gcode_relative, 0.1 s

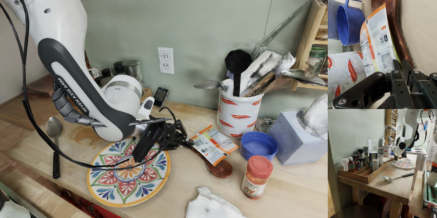R 458 -349 34, 42 -71 -56, -31 47 -83, 11. Camera 38 -537 517, 68 44 -59, 49 -87 -9

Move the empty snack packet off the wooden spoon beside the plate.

G91 G1 X0.0 Y0.0 Z0.0 A0.0 B0.0 C0.0 S0.0
